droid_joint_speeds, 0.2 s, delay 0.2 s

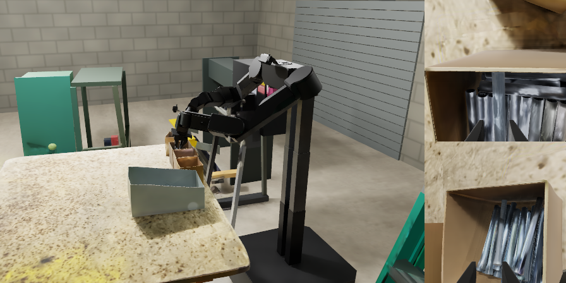R joints -18 51 25 -109 -99 -51 31, 447 -317 133, 63 24 -74, -37 -74 -55, 19. L joints 54 12 -49 47 17 -51 -68, 509 -145 97, 20 -22 -95, -97 8 -22, 18. Camera 988 1687 817, -32 -88 -34, -94 34 0

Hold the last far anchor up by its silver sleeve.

[-0.05, 0.06, -0.06, -0.13, -0.02, -0.15, 0.07, 0.80, 0.00, -0.07, 0.08, 0.25, 0.22, -0.03, -0.39, 0.82]
